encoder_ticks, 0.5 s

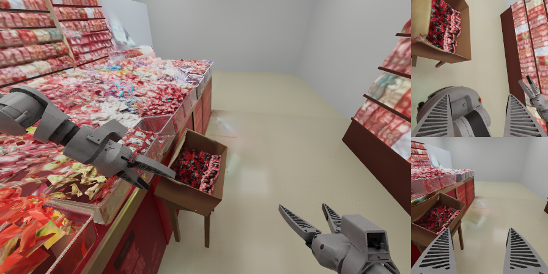R joints -128 3 9 -163 5 -16 7, 340 -260 103, 93 1 -37, 2 -100 1, 119. L joints 34 78 6 -107 -173 77 53, 385 170 168, 11 -66 -74, -20 -74 64, 119. Base. Camera 46 28 550, 83 0 -55, 0 -100 0
589,2083,2154,194,2110,1864,2126,119,2437,2940,2113,836,76,2926,2655,119,0,0,2048

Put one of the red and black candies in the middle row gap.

589,2083,2154,194,2110,1864,2126,119,2437,2940,2113,836,76,2926,2655,118,25,2,2030
